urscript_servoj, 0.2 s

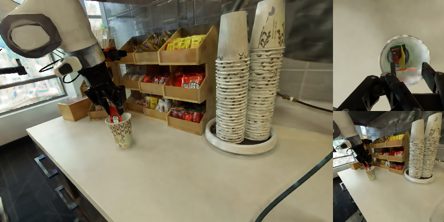R joints -46 -27 40 -150 35 139 127, 460 -30 144, 25 8 -97, 38 -93 2, 45. Camera 206 -510 342, 67 63 -39, 65 -75 -11
servoj([-0.7963, -0.4644, 0.7044, -2.6132, 0.6127, 2.4238, 2.2242])
rq_move(126)

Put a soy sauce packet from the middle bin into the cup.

servoj([-0.8330, -0.4157, 0.7452, -2.5880, 0.5629, 2.4200, 2.2658])
rq_move(169)
